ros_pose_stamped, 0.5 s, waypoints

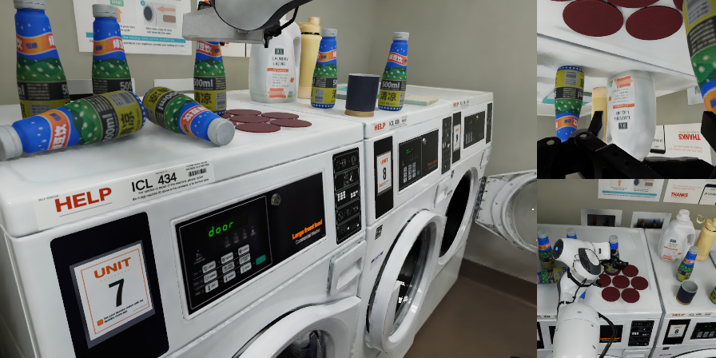R 764 -137 159, 43 -72 -54, 86 51 0, 85. Camera 202 432 145, 61 -72 -33, -75 -66 5
pose: {position: {x: 0.7641, y: -0.1369, z: 0.1587}, orientation: {x: 0.433, y: 0.762, z: -0.236, w: 0.419}}
gripper: {position: 0.0846}

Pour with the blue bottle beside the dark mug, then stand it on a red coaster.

pose: {position: {x: 0.7304, y: -0.2112, z: 0.1515}, orientation: {x: 0.405, y: 0.792, z: -0.213, w: 0.404}}
gripper: {position: 0.0845}
